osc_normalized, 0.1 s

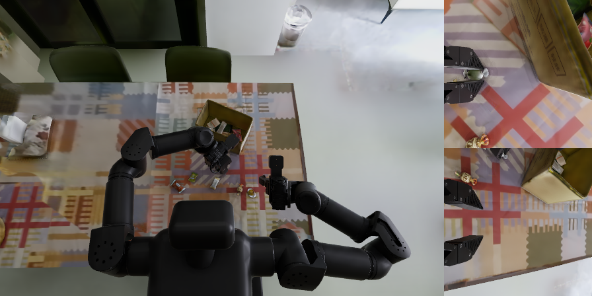R 288 -273 141, 42 -6 -90, -2 -100 5, 48. L 367 -59 18, 0 1 -100, -70 -71 0, 19. Camera 30 -44 1237, 34 -2 -94, -2 -100 1

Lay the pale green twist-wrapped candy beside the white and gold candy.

[0.000, 0.000, 0.000, 0.000, 0.000, 0.000, 0.09, -0.048, 0.067, 0.062, -0.011, -0.010, 0.133, 0.72]
